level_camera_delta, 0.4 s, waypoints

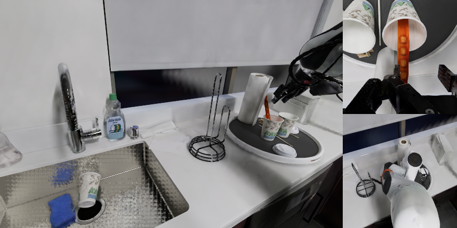R 498 225 712, -17 86 48, -95 -1 -32, 56. Camera 450, 2 40 92, 100 -5 0

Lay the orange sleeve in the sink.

R509501518504502500501
